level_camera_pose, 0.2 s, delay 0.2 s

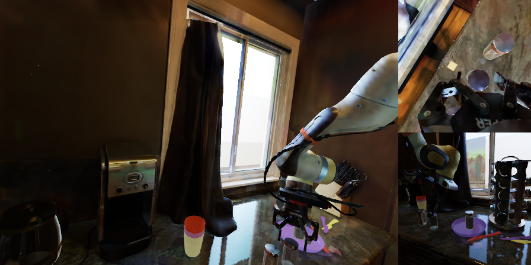R 364 414 528, -21 91 -35, -85 0 52, 74. Camera 501, 1 8 100, 100 -9 0
R591604382479591465415500552074

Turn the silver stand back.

R599575395482594471415500553073
